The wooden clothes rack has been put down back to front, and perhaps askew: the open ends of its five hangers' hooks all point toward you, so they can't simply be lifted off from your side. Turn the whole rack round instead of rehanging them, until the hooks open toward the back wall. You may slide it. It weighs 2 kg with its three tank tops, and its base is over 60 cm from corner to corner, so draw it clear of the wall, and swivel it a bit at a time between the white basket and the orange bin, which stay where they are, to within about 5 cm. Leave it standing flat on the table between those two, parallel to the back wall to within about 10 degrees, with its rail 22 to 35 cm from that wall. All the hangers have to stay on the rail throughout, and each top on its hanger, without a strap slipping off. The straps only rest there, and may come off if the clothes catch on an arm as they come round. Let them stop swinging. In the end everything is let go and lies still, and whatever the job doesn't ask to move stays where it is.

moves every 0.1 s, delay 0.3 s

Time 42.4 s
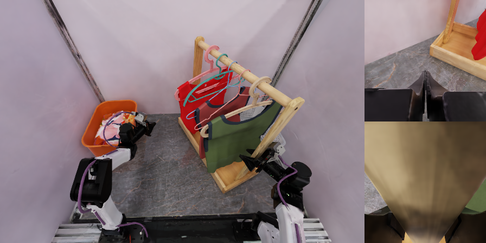C548 R569650339437501578578501563046 L458663395552503586586497448000

R471496516498471501500 L462497467497483502500
R476501529498474500500 L466501469497482502500
R484509542496479500500 L470500473498482501500
R491520547496487499500 L476500480500484501500
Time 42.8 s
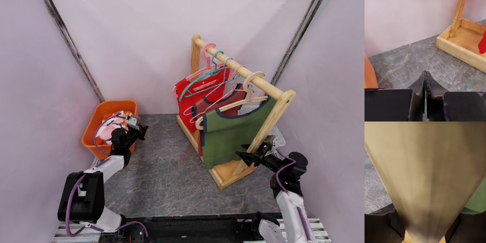C548 R564647342423499564564499577046 L448661387540506591592499460000

R494528560495491499500 L482503486500485500500
R496533573495494499500 L487503489500486500500
R500500500500500500500 L500500500500500500500
R500500500500500500500 L500500500500500500500
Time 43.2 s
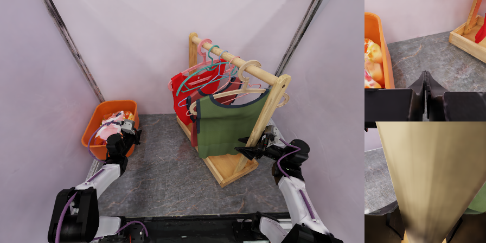C548 R561639344411498546546499589048 L440661380525508597597499475000

R495504496
R489497499499496500500 L499497500
R489497499500495500500 L499495500
R489497499499495500500 L499495500
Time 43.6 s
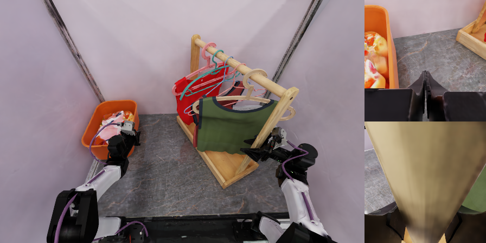C548 R567640342414498551551499586047 L439663380519510598598500481000

R489497499499495500500 L499495500
R489497499500495500500 L499495500
R489497499499495500500 L499495500
R489497499499495500500 L500495500
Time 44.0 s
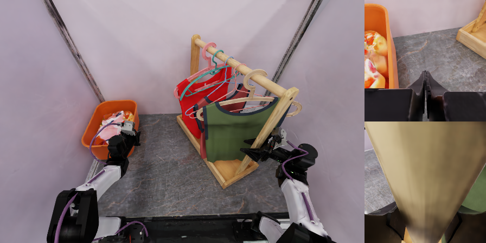C548 R567640342414498552552499586047 L439663380519511598598500481000

R489497499499495500500 L500495500
R489497499499495500500 L501495500
R489497499499495500500 L500495500
R489497499499495500500 L500495500
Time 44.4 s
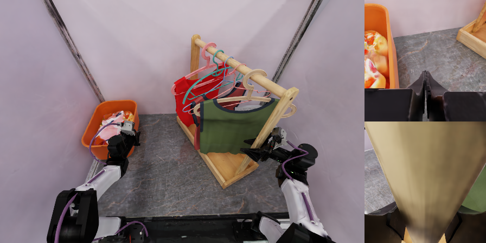C548 R567640342414498552552499586047 L439663380519511598598500481000

R489497499499495500500 L500496500
R489497499499495500500 L500495500
R489497499500495500500 L500496500
R489497499499495500500 L500497500
